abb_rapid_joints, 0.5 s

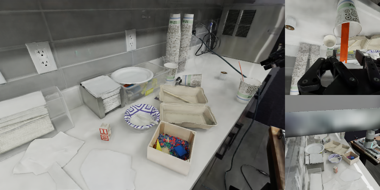R joints -29 -37 -49 -158 33 135 -108, 239 -328 198, 75 13 -65, -18 98 -1, 52. Camera 388 501 432, 45 -71 -54, -84 -54 0
MoveAbsJ [-29.0,-36.8,-48.6,-158.3,33.2,135.3,-108.1], vmax, fine, tool0;
g_MoveTo 51.8;

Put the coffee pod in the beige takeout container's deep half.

MoveAbsJ [-32.9,-27.9,-33.6,-149.8,30.8,139.8,-78.1], vmax, fine, tool0;
g_MoveTo 66.9;
